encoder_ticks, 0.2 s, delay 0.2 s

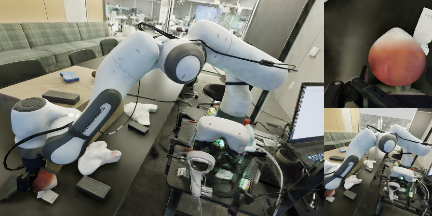R joints 36 71 -3 -67 -4 149 23, 642 434 48, 17 5 -98, -27 96 0, 88. Camera 175 671 644, 17 -84 -52, -95 -29 14
2459,2856,2018,1284,2007,3740,2305,88

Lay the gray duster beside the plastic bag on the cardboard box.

2492,2647,2012,1004,2021,3761,2400,89
